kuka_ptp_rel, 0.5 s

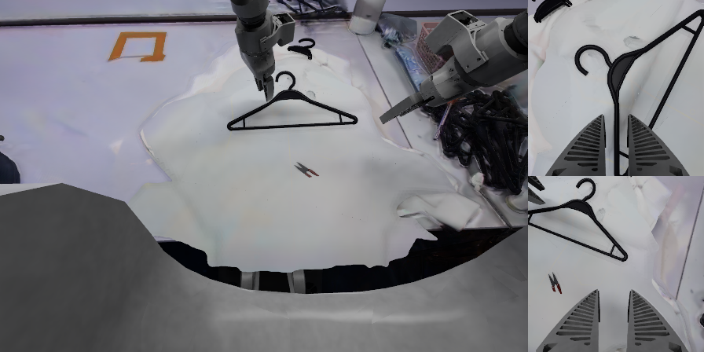R joints 105 -88 -175 -125 112 -65 -23, 293 -299 264, 33 16 -93, 43 -90 0, 49. L joints -38 18 119 -83 -105 58 4, 452 27 206, 25 -10 -96, -84 -52 -17, 38. Base. Head 0 60. Camera -110 26 653, 50 1 -87, 0 -100 -1

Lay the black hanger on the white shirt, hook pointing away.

R: GRIP(50.6)
L: PTP_REL {A1 -5.10, A2 2.35, A3 -1.36, A4 -3.22, A5 -2.66, A6 3.32, A7 -0.06}
L: GRIP(40.8)
